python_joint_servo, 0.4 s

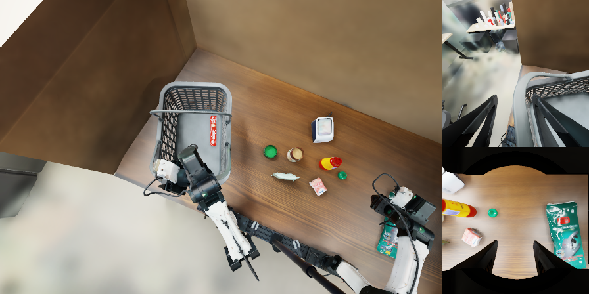R joints -9 81 69 -54 -3 -5, 329 -297 190, 41 -2 -91, -6 -100 0, 62. L joints 53 70 88 -73 -46 -31, 54 525 370, -32 76 -57, 95 24 -21, 56. Camera 92 328 1199, 17 7 -98, 41 -91 0
right.servo_j([-0.164, 1.415, 1.200, -0.937, -0.045, -0.086])
right.gripper.move(0.062)
left.servo_j([0.926, 1.214, 1.539, -1.281, -0.794, -0.536])
left.gripper.move(0.056)

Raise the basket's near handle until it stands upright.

left.servo_j([1.079, 1.103, 1.433, -1.140, -0.388, -0.506])
